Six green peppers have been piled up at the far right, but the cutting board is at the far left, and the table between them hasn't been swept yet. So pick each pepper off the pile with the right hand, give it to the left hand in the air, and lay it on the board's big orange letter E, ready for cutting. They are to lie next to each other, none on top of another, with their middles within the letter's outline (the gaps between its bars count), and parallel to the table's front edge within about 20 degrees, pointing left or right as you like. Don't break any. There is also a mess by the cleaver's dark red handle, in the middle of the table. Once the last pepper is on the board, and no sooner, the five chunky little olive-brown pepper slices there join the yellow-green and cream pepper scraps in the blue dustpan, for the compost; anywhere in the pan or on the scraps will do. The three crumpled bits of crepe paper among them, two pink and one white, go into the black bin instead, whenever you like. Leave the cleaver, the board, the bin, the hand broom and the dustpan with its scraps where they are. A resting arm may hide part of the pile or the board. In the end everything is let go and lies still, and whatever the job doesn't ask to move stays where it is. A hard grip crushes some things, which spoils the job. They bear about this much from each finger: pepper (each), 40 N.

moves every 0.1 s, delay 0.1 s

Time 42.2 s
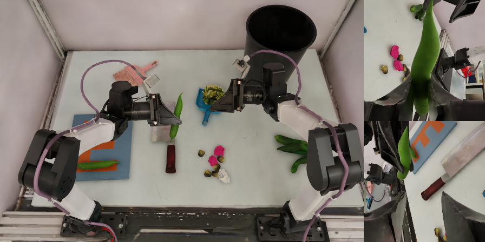C559 R518692377404523518529572563046 L491699367595524519530419450015

R530513478505484483500 L461511473505517516490
R523510481504486487500 L468509474503515513490
R527514481504486485500 L463507475504516514490
R530520477502486483500 L461511471503518515490
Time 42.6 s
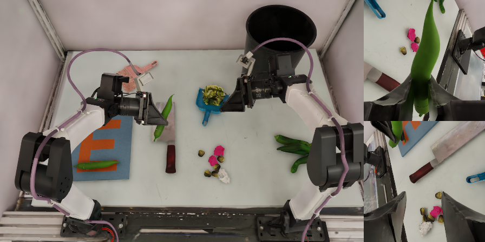C559 R526692374407536510530559575046 L480700365592538512537430439015

R525518483501488485500 L468509474501515512490
R530516484503488484500 L462513475501515514490
R532517481504486482500 L460517472501516516490
R526514485503489485500 L467513476499513513490
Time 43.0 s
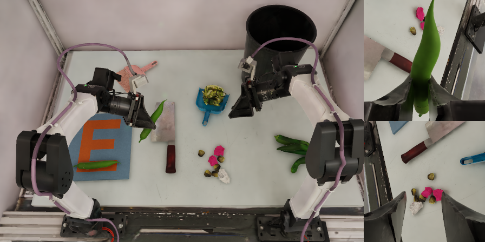C559 R532694372412547504530551581046 L471701363587548505537440429015

R530514485503487483500 L463512478501514515490
R532515484504486482500 L460513476502515516490
R527512487502489485500 L467510479500512513490
R530513487503488484500 L463511480501513515490
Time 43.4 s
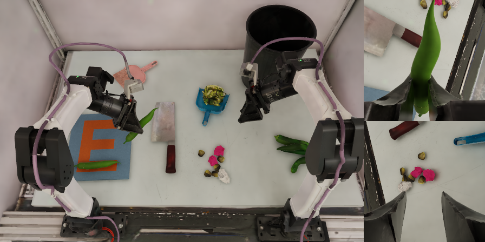C559 R540697370420560500528538588046 L461704361579561499537451421015

R532514486504487482500 L460512479501514516490
R527511488503489485500 L468509482500512513490
R530511488504488483500 L463511481501512515490
R533511487505487482500 L461512480502514516490
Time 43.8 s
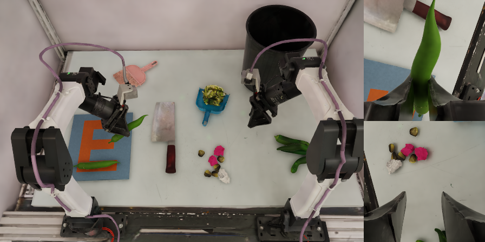C559 R548701368430572496524528593046 L449707359568573497534464413015

R528507488504489485500 L468510482500511513490
R531507486505488484500 L464511481501512514490
R534508483506487482500 L462513480502513516490
R528507483503489485500 L469510480501511513490
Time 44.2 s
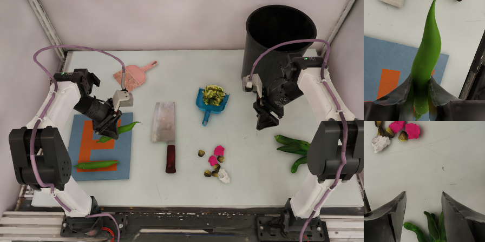C559 R554703367441580496518518597046 L440710359558581496529474408015

R531509482504488483500 L466514478502512515490
R533511484505487482500 L464516479503513516490
R528511484503489485500 L470514480502511513490
R531511488505488484500 L468519483504511514490
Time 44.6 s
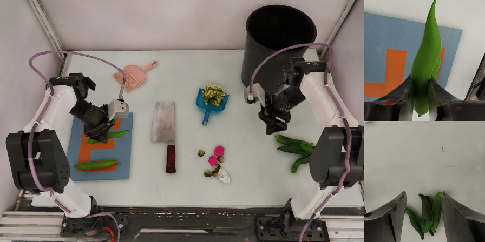C559 R563706363455589496509509599046 L429715356543590495520485403015

R533513491507487482500 L467524486505513516490
R528512491505489485500 L474521486504510513490
R532516490503491488500 L477523489504511513490
R536518492503494491500 L481525492505510513490
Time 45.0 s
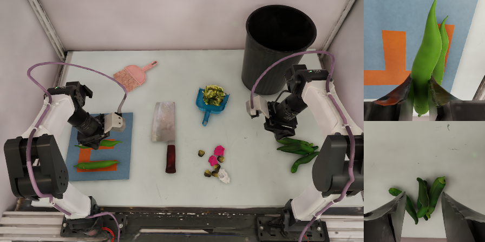C559 R569709361466594498501502600046 L423721354532595496513492401015

R540523490501495492500 L483528491505510514490
R535524490500496494500 L488520491503507510490
R526520494500495496500 L492510494502505506490
R519518496500496497500 L497503496501503503490
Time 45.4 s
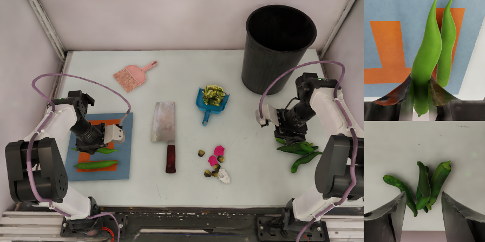C559 R580716360472596500499499600046 L417728353520598500505499400015

R515516495499496498500 L500502492
R513515494498497499500 L502502488497501501490
R511514493498498499500 L502502486496501500490
R509513493497498499500 L503502487496500500490
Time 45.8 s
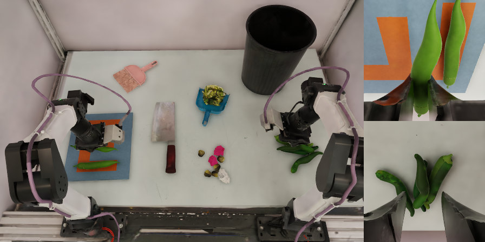C559 R583720360473596502497497600046 L417728354519598502504502400015

R508513492496498499500 L502501491496500500490
R508512492496498499500 L502501493497500500490
R508514491495499500500 L502501494497500499490
R506513491495499500500 L501501496
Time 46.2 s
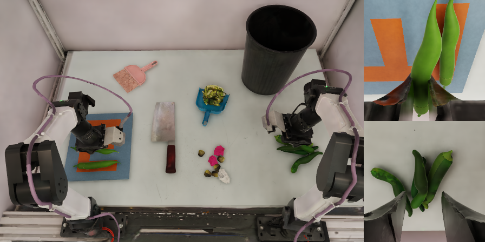C559 R585721360474596504496495600046 L417728352518598501503500400014

R504511491494499500500 L501501497
R502510491494499500500
R502509490494499500500
R502509490494499500500
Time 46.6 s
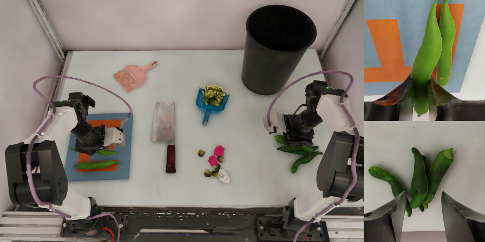C559 R586722361474596504496494600046 L417728352519598499503499400014

R501509489494499500500
R501508490494500500500
R501505492495500500500
R500501494497500500500
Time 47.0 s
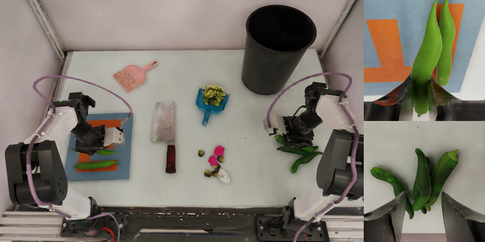C559 R586724360474596501495497600046 L417728352519598499503499400014

R500499495
R499498496
R499498498
R500499499
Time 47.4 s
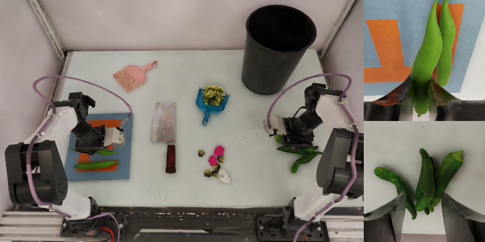C559 R586724358474596499495500600046 L417728352519598499503499400014

hold
hold
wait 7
R498509501500500500493 L499507501500496501490
R497516502500500500493 L499513501500493501490
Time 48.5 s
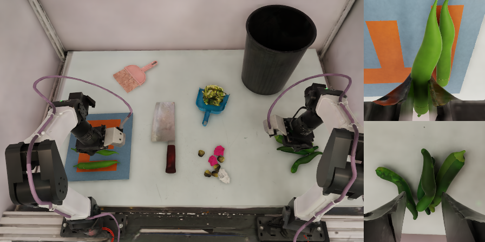C559 R586725358474596498495500600045 L418729351519598499503498400014

R496518502500500500489 L499514501500492501490
R497520505501501500493 L498513503501493501490
R498520507502501500495 L498510506503494501490
R498521506 L498510506503496501490
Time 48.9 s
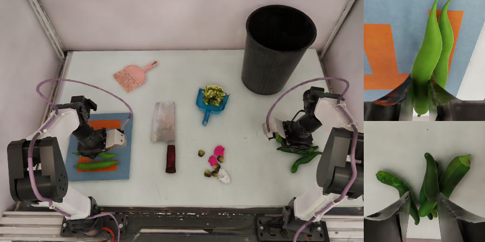C559 R586728357474596498495501600034 L418733350519598498508496400014

R497519506 L498509505502497501490
R497516507 L498508505502497501490
R497515507 L498507505502497501490
R497515506 L498506504502497501490
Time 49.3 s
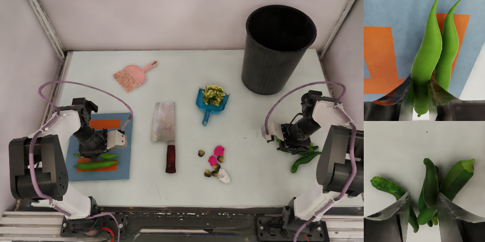C559 R586732357474596499495500600034 L418736350519598498510496401014

R497516505 L498506504502498501490
R496513504 L498504504
R496511503 L498503503
R496508503 L498501504
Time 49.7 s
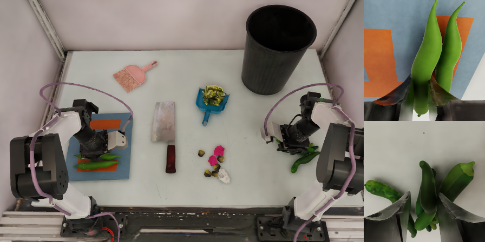C559 R586735358474597500495499600034 L418737351519598499511497401014

R496507503 L498501503
R496506502 L498500503
R496506502 L499500503
R496505501 L499500502
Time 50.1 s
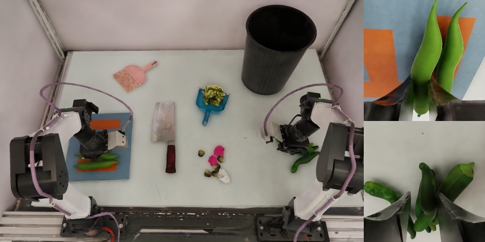C559 R586735358474597500495499600034 L418737351519598500511498401014

R497504501
R498502501
hold
hold
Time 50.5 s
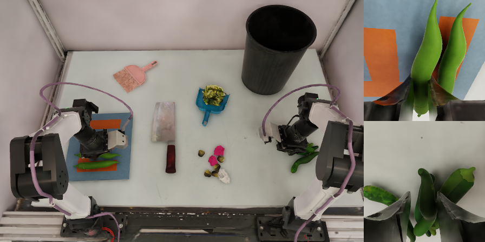C559 R586736358474597499496500600034 L418737351519598501512498401014

hold
hold
R499499500500500500493 L499500500500500500517
R499499500499500500493 L499500500500500500517
R499499500500500500486 L499500500500500500515
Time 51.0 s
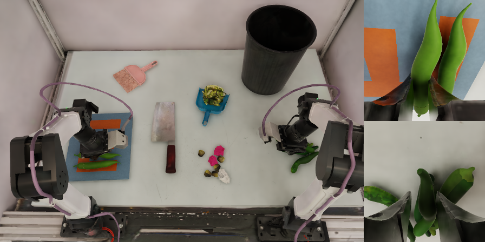C559 R586737359474597500496499600030 L418737351519598501512498401022

R500499500500500500486
R501499500500500500486
R501499500500500500489
R501499500500500500490
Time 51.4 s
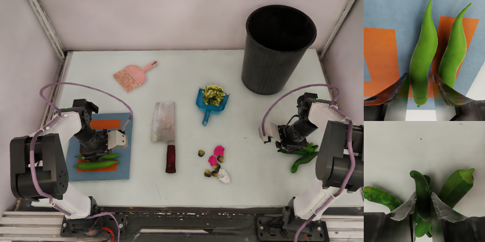C559 R585737358474597499496500600014 L418737351519598501512498401030

R501499500500500500491
R501499500500500500495
R501499500500500500495
R501492500500500500495 L499494500
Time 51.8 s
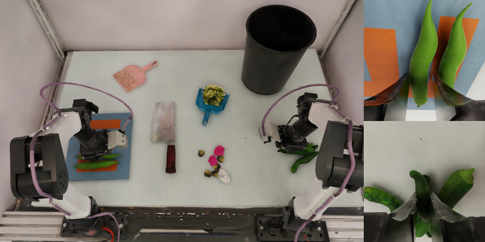C559 R585737358474597499496500600014 L418737351519598501512498401030

R500485500 L499488500
R501472500 L500477500
R501461501 L500465502
R501465502 L500468503
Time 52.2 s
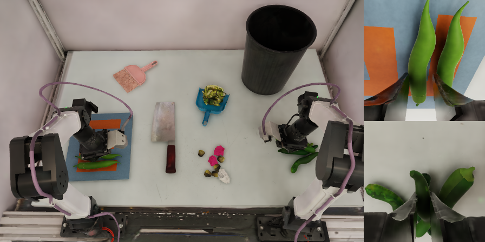C559 R585734358474596498496501600014 L417736351519598500513497401030

R500474500 L500475501
R500486496 L501487496
R500492496 L501492496
R500492499 L501492499
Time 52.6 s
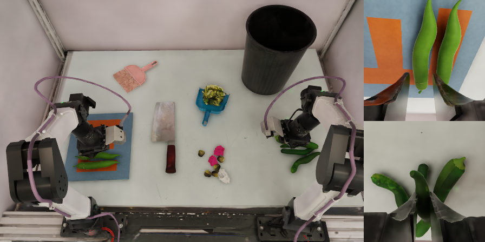C559 R585728358474596498496501600014 L417731352519598501513498401030

R501492501 L500492500
R501493502 L500492502
R501494503 L500493503
R501496503 L500495503
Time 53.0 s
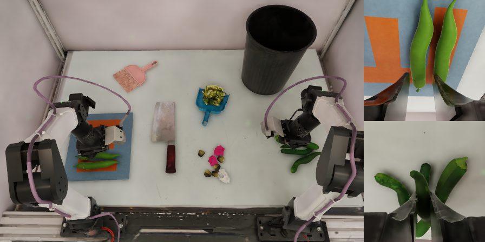C559 R585727358474596498496501600014 L417729352519598501513498401030

R501498502
hold
hold
hold
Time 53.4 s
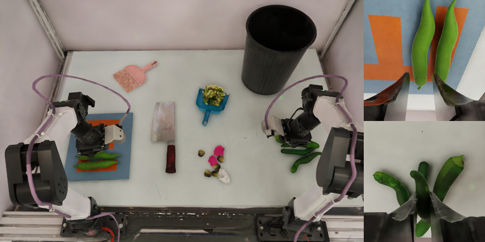C559 R585726358474597499496500600014 L417729352519598501513499401030

hold
R494485501 L507487502499498493530
R489470503 L513473502498495487530
R479462505500500501490 L523468504497493482522
R468462503499501502490 L531472500495493478500
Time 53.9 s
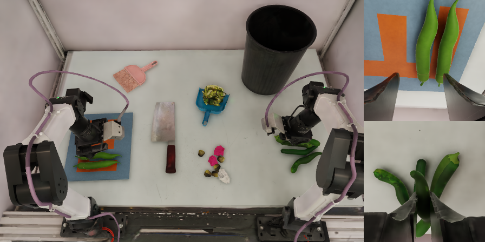C559 R584720361474597502495497600014 L418722355524597504515500401059

R465471498496502503490 L536481494492493478500
R464479495492506509490 L544485494491492476500
R467483496490509514490 L550486497490491474500
R474490497491509514490 L543491498492493478500
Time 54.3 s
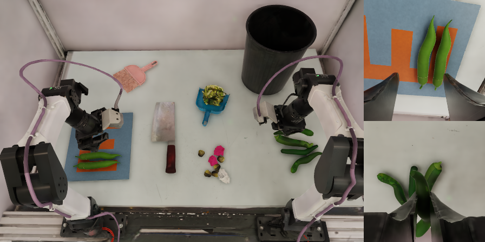C559 R574709363470595502497497600014 L426715355540592504521495402059

R471495498489509517490 L548491500492493477500
R467497498487510519490 L551491501492492476500
R471498499489508517490 L545492502493493478500
R467496501489509518490 L548492505493493477500
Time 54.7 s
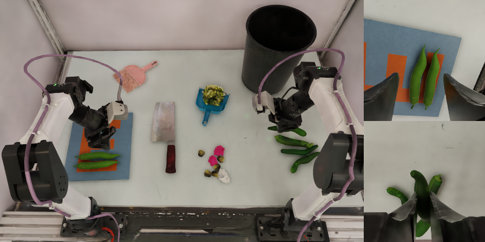C559 R569706363458591500504502600014 L436712355553585502524487404059

R464495501489509520490 L550491508494492475500
R468496501490508517490 L544493508495493478500
R465495503490508519490 L548492510496493477500
R463494503489509521490 L550493509495492475500
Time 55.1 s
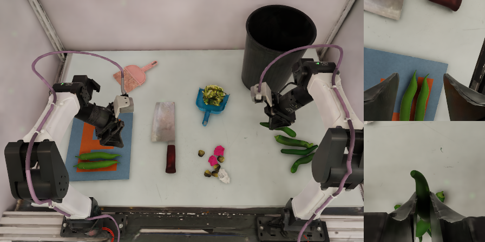C559 R562704364445583498511509599014 L447709356566575503528479406059

R467496503491508518490 L545496507495494478500
R465495505490509520490 L548495507494493476500
R462494506490509521490 L550492510495492475500
R467496507492508518490 L544493508496494478500
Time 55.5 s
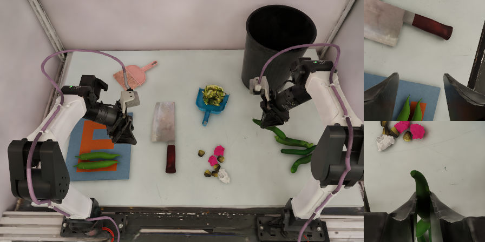C559 R553700365431572498517520597014 L459708359578562505531469410059

R464496510492508520490 L547490509497494476500
R462495511492509521490 L549484512499493474500
R467498510493508519490 L543485510500494477500
R465500509491508520490 L546483511500495475500
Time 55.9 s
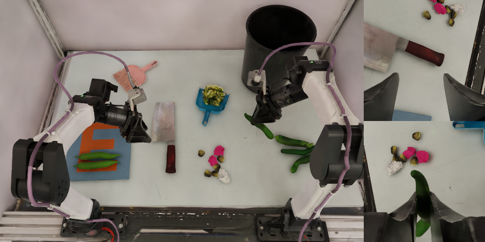C559 R546697366422563500521526594014 L469709360586550509532461414059

R463499509491509522490 L548480515500494474500
R468499508492507519490 L541482512501496477500
R465497509493508521490 L544480512501496476500
R463491511494509522490 L546477515502495475500
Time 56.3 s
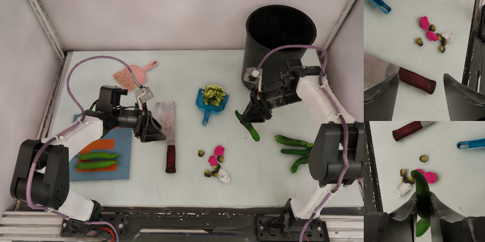C559 R538697368413549502524539589014 L481707363593533515531452418059

R468492509496507519490 L540483512502496478500
R465487511497507521490 L543486511500495477500
R464484514498508523490 L544484514501493476500
R469487511498507520490 L537484513502493479500
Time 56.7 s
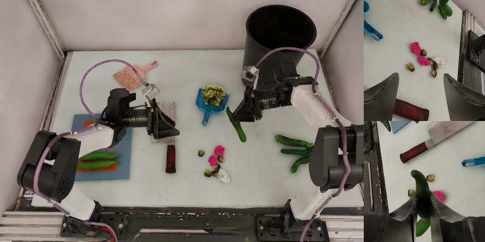C559 R531698369407537507526548584014 L491706365596519518526445421059

R469485512499506520490 L538482513503494482500
R468481515500506520490 L540480513504494484500
R470482513501506519490 L540481513505495486500
R465480512500507522490 L530484511505496489500
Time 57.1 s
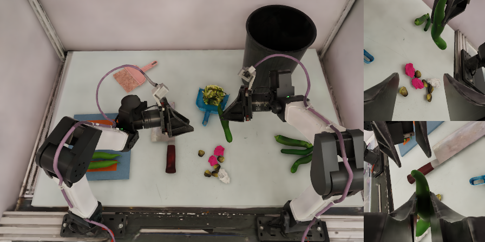C559 R522697371404522514525559577014 L505705368597506522521439424059

R464479513500509523490 L515485509506496492500
R469483512501508520490 L504486507506496494500
R470489513501508516490 L503488505505498495500
R473492512501507513490 L503490503505499496500
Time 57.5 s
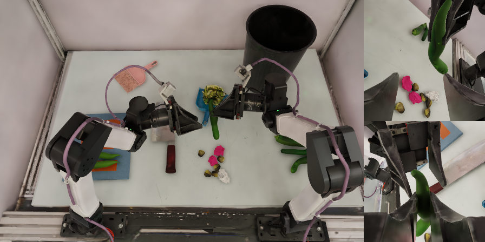C559 R514694373402508518519565574014 L508704369597503524521439424059

R477490512503507510490 L503491502505499496500
R482492510503506508490 L503492502505499497500
R486496509503506506490 L502495501504500498500
R488499509502505505490 L502498500
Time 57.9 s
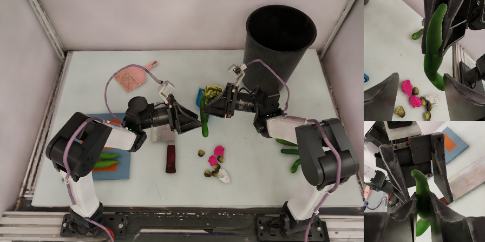C559 R508692374402502520516566573014 L508702370597500526520440422059

R488500509502505504490
R488500508503505504490
R487499508503505504490
R490498508504504503490
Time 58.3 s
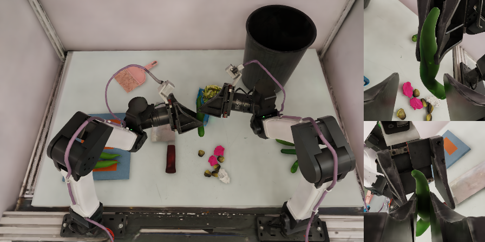C559 R506692374402500521516568572014 L508701370597498525520442421059

R493498508504504503490
R496498508504504502490
R496498508505503502490
R496498508505503502490
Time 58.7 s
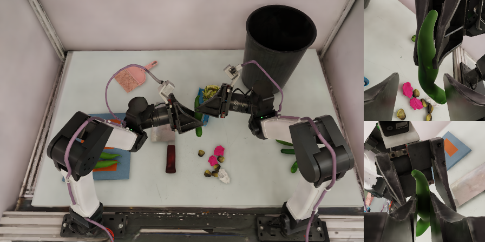C559 R505692375402500522516569571014 L508701370597498525520442421059

R496498508505503502490
R497498506504503502490
R498496504504502502490
R499495502504501502490
